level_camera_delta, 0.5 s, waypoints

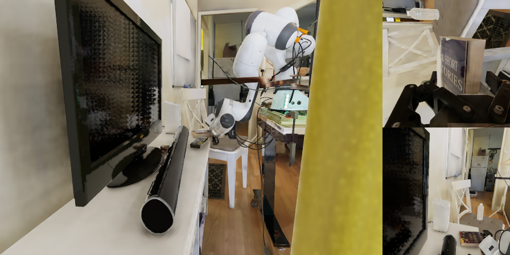R 135 305 1238, -10 41 91, 4 91 -41, 88. Camera 319, 0 21 98, 100 0 0

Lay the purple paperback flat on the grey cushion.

R506503501498501498499
